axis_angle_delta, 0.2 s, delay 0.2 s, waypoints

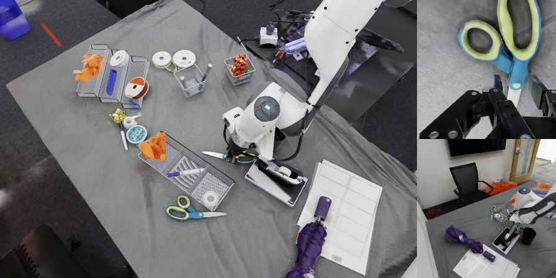R 631 82 28, 12 -19 -98, 80 60 -2, 39. Camera 955 340 950, -30 -34 -89, -75 66 0

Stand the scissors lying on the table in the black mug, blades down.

position: 0.5 0.3 -0.7; rotation: 0.87 -0.05 -0.49 2.2; gripper: 3.8
